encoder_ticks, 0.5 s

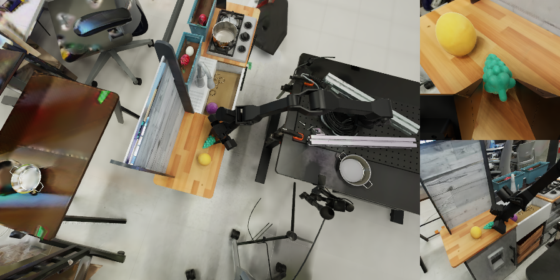R joints 16 168 119 -1 -22 -23, 585 233 26, 46 52 -72, 74 -68 -2, 40. Camera 535 451 991, 6 -21 -98, -95 -30 0
2228,3962,3398,2036,1796,1786,40

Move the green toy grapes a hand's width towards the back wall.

2228,3962,3398,2036,1796,1786,35
